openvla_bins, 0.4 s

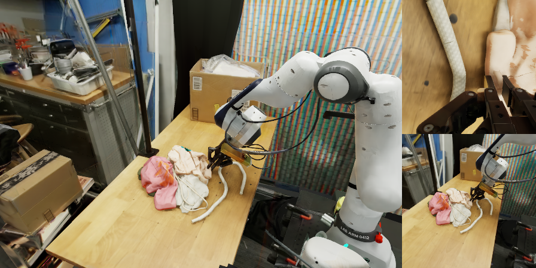R 44 148 1181, -57 68 45, -82 -50 -28, 10. Camera 784, 0 -84 -54

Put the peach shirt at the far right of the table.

128 128 128 128 129 128 0
